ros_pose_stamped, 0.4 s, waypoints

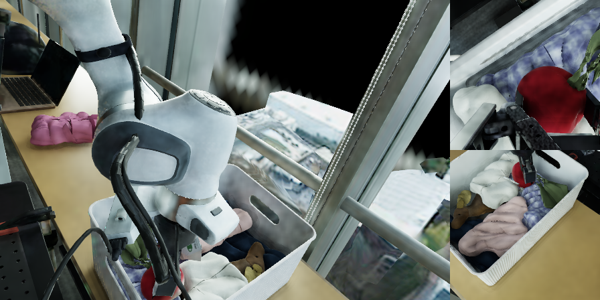R 479 -139 85, -10 0 -100, 47 88 -5, 62. Camera 293 -411 554, 61 63 -48, 78 -58 22
pose: {position: {x: 0.4788, y: -0.1392, z: 0.0852}, orientation: {x: -0.244, y: -0.968, z: 0.014, w: 0.048}}
gripper: {position: 0.0615}

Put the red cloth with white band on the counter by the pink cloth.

pose: {position: {x: 0.4839, y: -0.1248, z: 0.2260}, orientation: {x: -0.249, y: -0.967, z: 0.016, w: 0.050}}
gripper: {position: 0.0216}
